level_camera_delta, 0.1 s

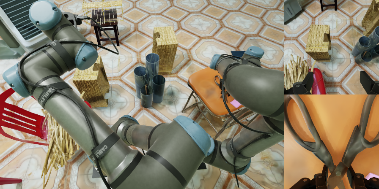R 526 827 559, -4 99 -10, 92 0 -40, 39. L -270 491 549, -5 86 51, 100 1 8, 88. Camera 1292, 0 83 55, 100 0 0

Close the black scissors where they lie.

R500499500500500500487
